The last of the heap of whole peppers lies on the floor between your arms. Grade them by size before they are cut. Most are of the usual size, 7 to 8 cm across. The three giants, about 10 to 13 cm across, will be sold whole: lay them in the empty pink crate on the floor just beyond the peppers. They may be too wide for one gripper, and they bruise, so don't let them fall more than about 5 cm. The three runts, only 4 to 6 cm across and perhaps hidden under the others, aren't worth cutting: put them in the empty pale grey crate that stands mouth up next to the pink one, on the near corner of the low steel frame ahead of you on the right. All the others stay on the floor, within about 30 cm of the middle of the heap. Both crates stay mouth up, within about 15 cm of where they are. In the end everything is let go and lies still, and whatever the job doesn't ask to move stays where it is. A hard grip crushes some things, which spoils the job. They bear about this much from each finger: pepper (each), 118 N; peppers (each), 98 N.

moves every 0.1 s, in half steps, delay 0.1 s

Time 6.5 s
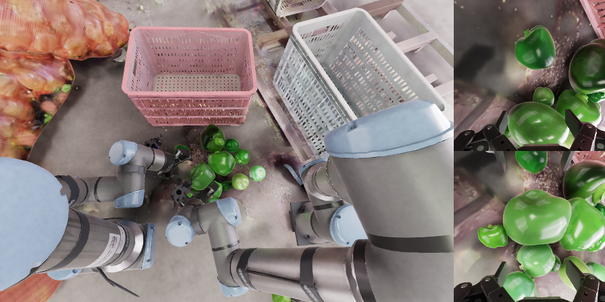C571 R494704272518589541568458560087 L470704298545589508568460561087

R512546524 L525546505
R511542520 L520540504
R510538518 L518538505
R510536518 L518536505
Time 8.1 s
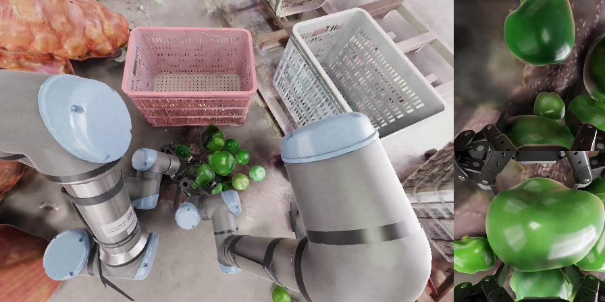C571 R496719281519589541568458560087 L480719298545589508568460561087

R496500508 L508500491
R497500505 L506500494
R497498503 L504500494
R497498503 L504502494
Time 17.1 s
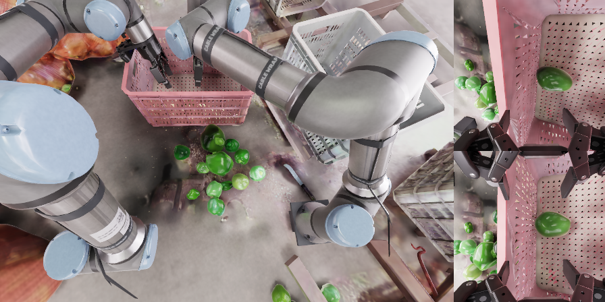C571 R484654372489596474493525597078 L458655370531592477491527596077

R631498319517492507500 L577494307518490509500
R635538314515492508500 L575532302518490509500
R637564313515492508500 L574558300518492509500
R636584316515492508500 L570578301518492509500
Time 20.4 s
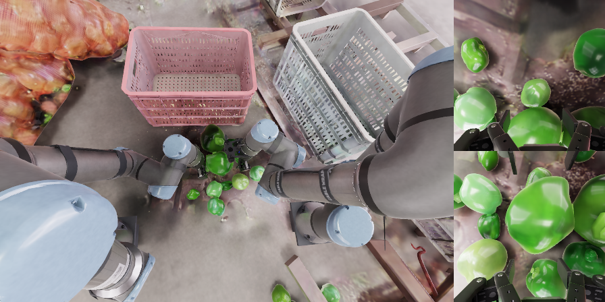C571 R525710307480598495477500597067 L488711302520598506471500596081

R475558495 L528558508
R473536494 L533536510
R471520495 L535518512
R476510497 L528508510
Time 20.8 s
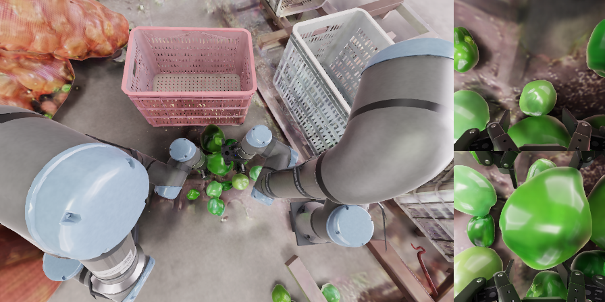C571 R522718306480598495477500597067 L491719302520598506471500596081

R482504497 L519504507
R485500499 L514500504
R487498498 L511500501
R487498498 L511498501
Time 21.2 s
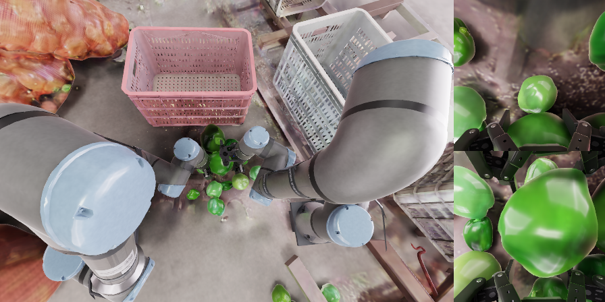C571 R521719306481598495478500598067 L493720303519598506470500595081

R487496498 L510498499
R500500500500500500500 L500500500500500500500
hold
R509496503 L490498501
R516492505 L481494500
R524486509 L479492500
R533488510 L484492501
R519486507 L494492502
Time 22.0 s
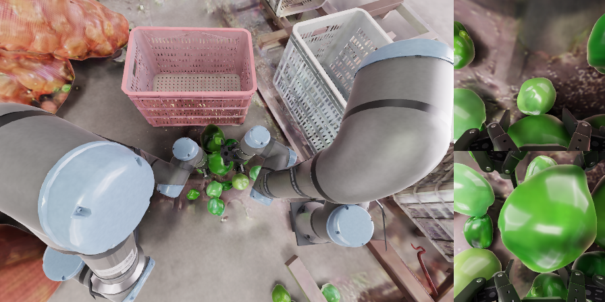C571 R523719306481598495478500598067 L492719303519598506470500595081

R505486503 L503490503
R498490501 L505492503
R494492500 L506494504
R494494500 L505494503
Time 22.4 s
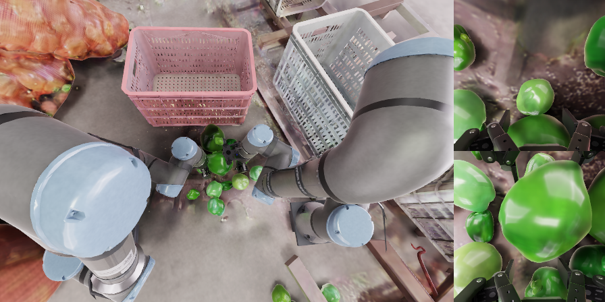C571 R524717307481598495478501598067 L491719304519598506470500595081

R494496502 L503496503
R496496501 L503496501
R496498501
hold
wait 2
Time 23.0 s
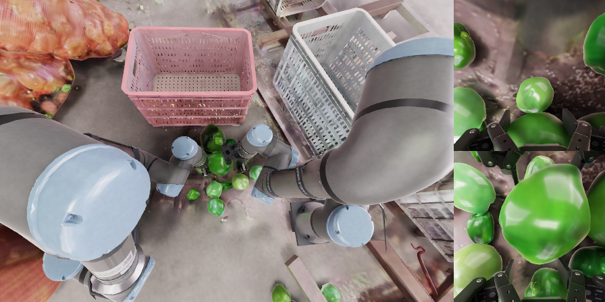C571 R524717307481598495478500598067 L492718304519598506470500595081

L503500501
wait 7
R489500499 L510502499
R487500498 L511500501
R487500498 L513500500
R489502499 L511500501
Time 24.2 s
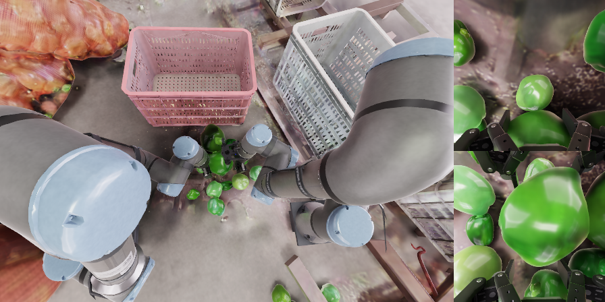C571 R522717307481598496478500598067 L493718304519598506470500595081

R493502498 L508500499
R496502499 L506500498
R496502499 L504500499
R496502499
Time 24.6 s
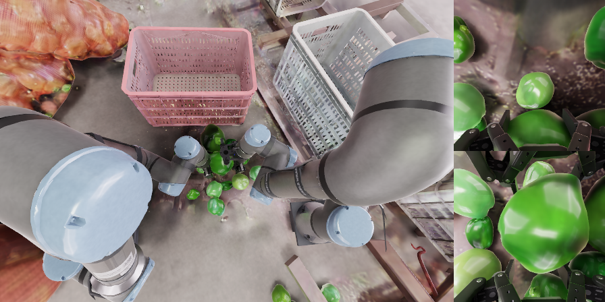C571 R522717307481598496478500598067 L494718304519598506470500595081

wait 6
R502502499 L499500498
R506504500 L497502497
R504510501 L497506497
R504514501 L497508499
R502516499500504500500 L499510498500498500500
R501516497497506499500 L502508499
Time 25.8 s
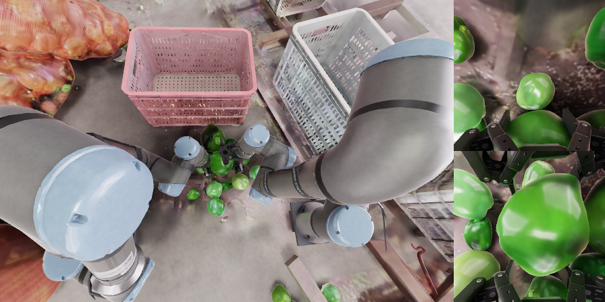C571 R521718307481598496478500598067 L494719304519598506470500595081

R499510496497510499500 L504506499498494501500
R494506496497512499500 L506504500497494499500
R491502497498510501500 L509500501497494499500
R488500495498510501500 L511498503
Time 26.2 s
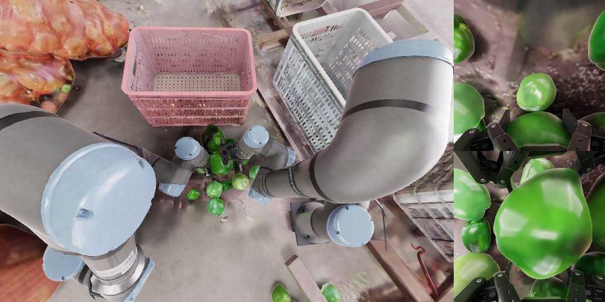C571 R521719307482598496482501598067 L494720304519598506468500595081

R491500497498506501500 L511498503
R491498497 L509498501
R493498498 L509498501
R493498498 L507498502
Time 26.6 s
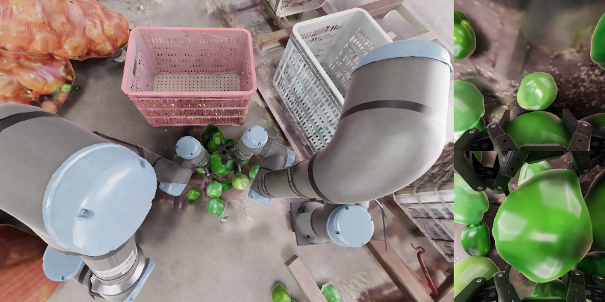C571 R521719306482598496485502599067 L494720304518598505467501594081

R493498498 L507498502
R493498498 L505496503
R494498500 L505496503
R496498499 L505496503
R495464497 L505464503
R495430497498502501500 L503430503500502500500
R494384502496504501500 L503384510497504499500
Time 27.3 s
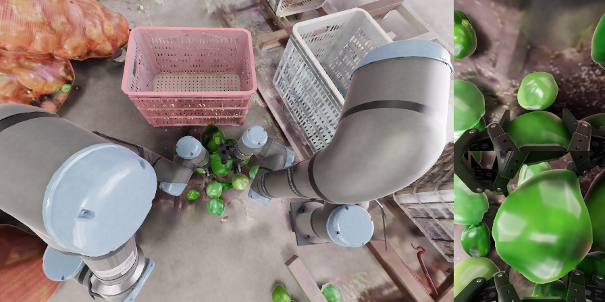C571 R521719306482598495485502599067 L494719304518598505467501594081

R491348505494506502500 L500346515497508499500
R486326515493508504500 L494324527496510499500
R486358515495508504500 L495356525497508499500
R482352523493508504500 L494350533496508499500
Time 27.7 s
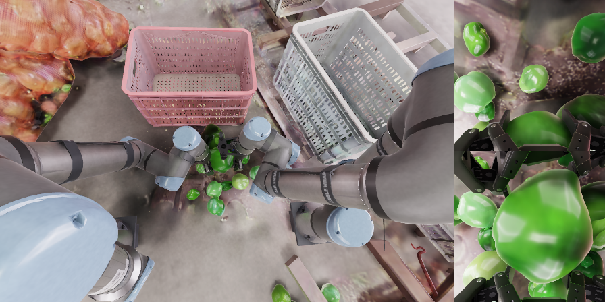C571 R520701307482598494488504599067 L494701306518598502470503595081

R477348533493510504500 L489346545494510500500
R472336545491512505500 L483334558494512500500
R474366538493510504500 L487366550494510500500
R470360545491510505500 L483360558493510498500
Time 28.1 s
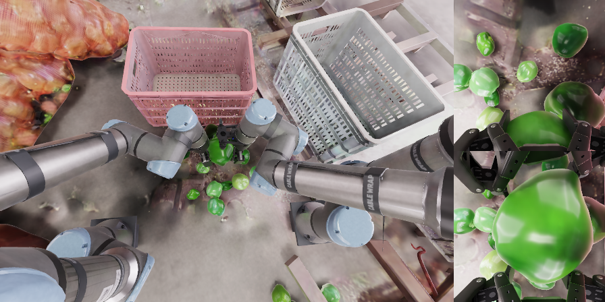C571 R518687311482598492492507599067 L492687310517599499473506596081

R468356552491512505500 L479356566493512498500
R463342562489512506500 L474344578491514499500
R470372552491510505500 L480372563493510498500
R469364554491510505500 L480366567493512498500
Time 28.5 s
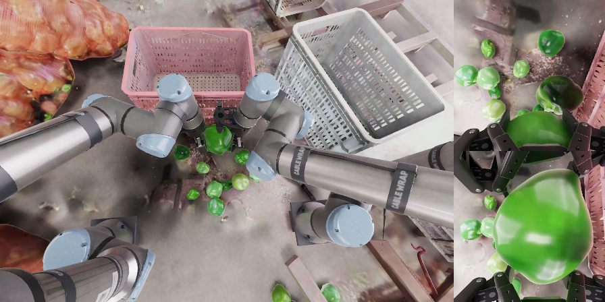C571 R516671317481598489497510599067 L489670318517598495477509597081

R468358557491510505500 L476360571493512498500
R464344564491512505500 L475346579491514499500
R470372552493510504500 L480374563493510498500
R469364554491510505500 L478366568493512498500
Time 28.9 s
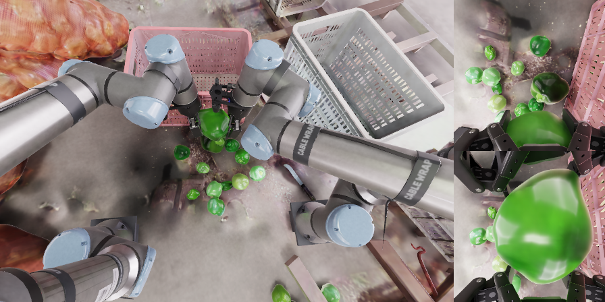C571 R512655324479597487501514599067 L486654326516598490482512598081

R468360557491512505500 L476362571491512499500
R472388545493510504500 L482392556494510500500
R479418532495506504500 L488420542496508499500
R485450518497504503500 L495452523
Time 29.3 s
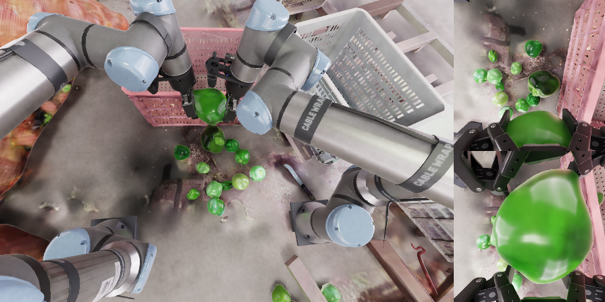C571 R509640331478596485506517598067 L483639334516598486487516598081

R490472507 L498476513
R492484502 L500488506
R494490500 L501494504
R494492500 L503496501
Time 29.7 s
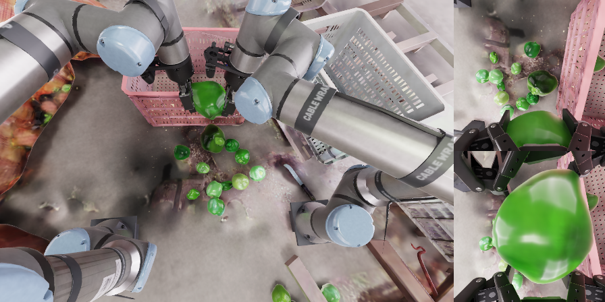C571 R509636333477596484507518598067 L483635336515598485488517598081

R493494498
R493494498
R493496498
R493496498
R493496498
R483500531499498504500 L491500530501498502500
R472506562499496504500 L481504559501496502500
R453514614501492508500 L462510609502494506500
R437520657501490510500 L445514650502492506500
R424524688502488512500 L434518681504490507500
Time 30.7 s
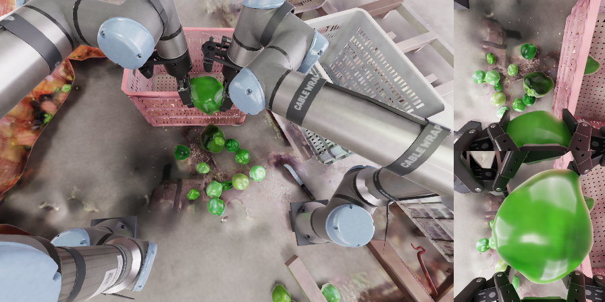C571 R505637341477596484506518598067 L479636344514598486486516598081

R417528707502488514500 L426522700505488509500
R414532717502488514500 L422526710505488509500
R412534722502488514500 L421528712503488510500
R412544722502488514500 L421540712503488510500
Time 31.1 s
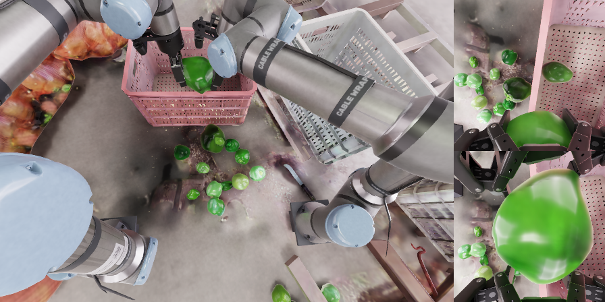C571 R497640363474595484501517599067 L471638365511599488481514597081

R411554720502486514500 L421550710503488510500
R414578708504488513500 L424574701503490510500
R415598700504488511500 L426594694503490510500
R426630669504490511500 L435630664502492508500
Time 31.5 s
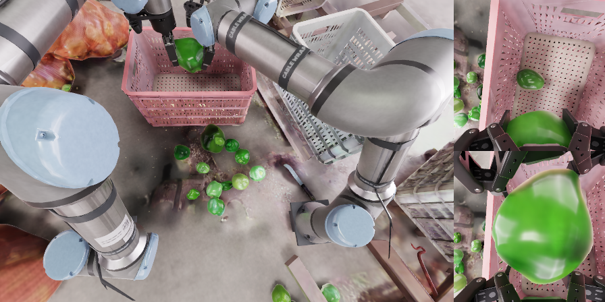C571 R486649393470594483495516599067 L460645393507599490475512596081

R434658641503492510500 L443658638502494506500
R448682599501494508500 L458686599
R458700566500496506500 L468704569
R465706543 L476712543
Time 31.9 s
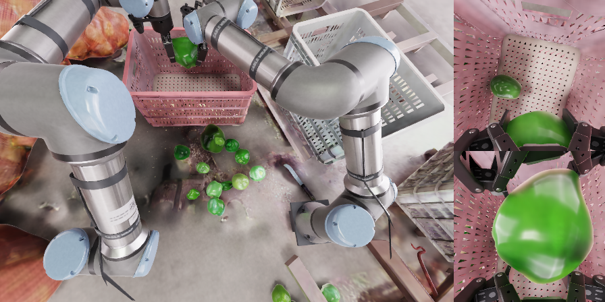C571 R480666408468593483492515599067 L454661408504599490473511596081

R471710526 L482716529
R476696516 L485704519
R478684511 L490690514
R483654506 L492660509
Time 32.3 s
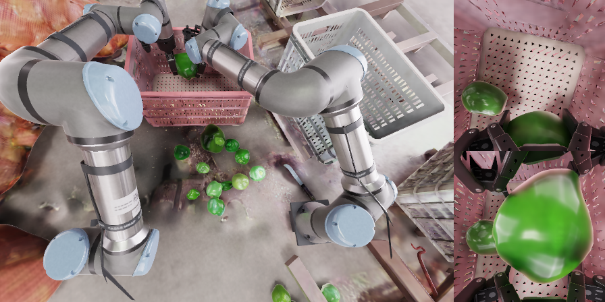C571 R477691413468593483491515598067 L451686412504599490472510596081

R485628505 L496634506
R488600502 L499606503
R489580499 L501586502
R491562499 L501568502
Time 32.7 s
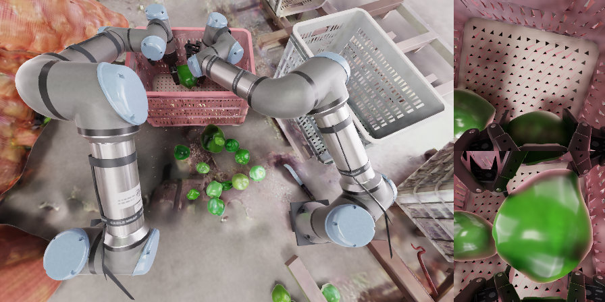C571 R476709414467593483491515598067 L450705413504599490472510596081

R491550499 L502558499
R499536498 L496538499
R506522498 L487524500
R514514498501498502509 L480512498500500500507
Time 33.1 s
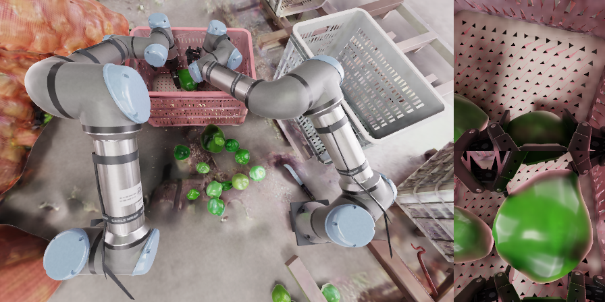C571 R476715414467593483491515598067 L450710413504599490472510596081

R523510499501498502509 L475504500500500500507
R523506499500500500509 L477500499500500500507
R517502501500500500509 L482498502502500499507
R511496503500500500505 L488496502
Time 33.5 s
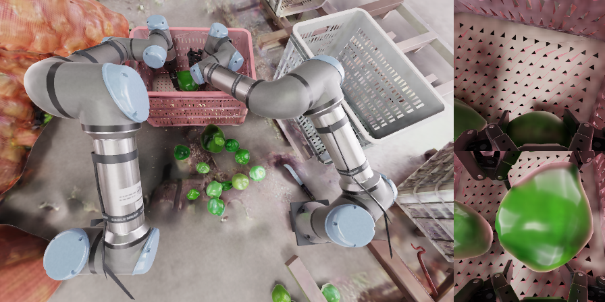C571 R478717413467593483491515598076 L448712413504599490472511596088

R507496502 L492496502
R505496503 L494494502
R503496501 L497494503
R503496501 L497494503
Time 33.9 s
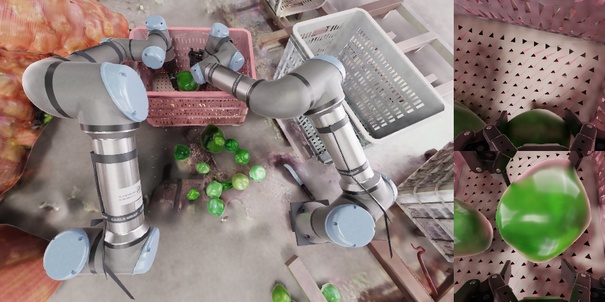C571 R479717413467593482491515598076 L447712413504599490473510596088

L499494503
hold
hold
hold
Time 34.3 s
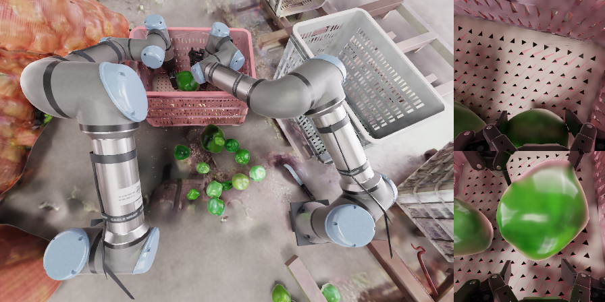C571 R479716413467593483490515598076 L447711413505599491473510596088

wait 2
R499464498 L501464497
R499426498 L501426497
R509372482502502499500 L507372483
R516332465 L513332469502502499500
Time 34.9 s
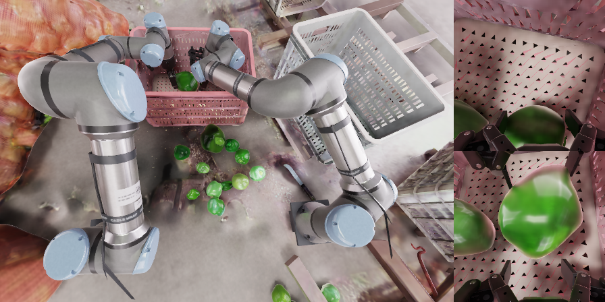C571 R479713413467593483490515598076 L447708413505599491473510596088

R534310430504506499500 L523310436503506497500
R550300402505508496500 L533300407505510496500
R561300377507508496500 L542300383504512494500
R570300364509510495500 L547302371506514494500
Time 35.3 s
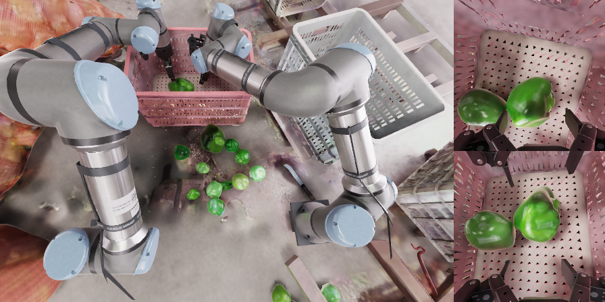C571 R482691407467593484492514599076 L449686407505600492474509596088

R576306352509510495510 L551308360506514494486
R580310344509510495510 L554314354506516494486
R586320336509512495510 L555326346507516496486
R590330328509512495510 L557336339509518495490
